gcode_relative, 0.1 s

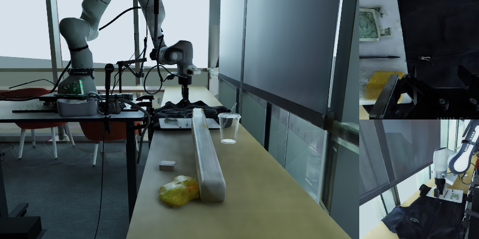R 540 56 91, 0 2 -100, -5 100 2, 81. Camera 512 -1566 365, 0 98 -22, 100 0 0

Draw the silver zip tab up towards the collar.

G91 G1 X0.0 Y0.0 Z0.0 A0.0 B0.1 C-0.2 S80.8
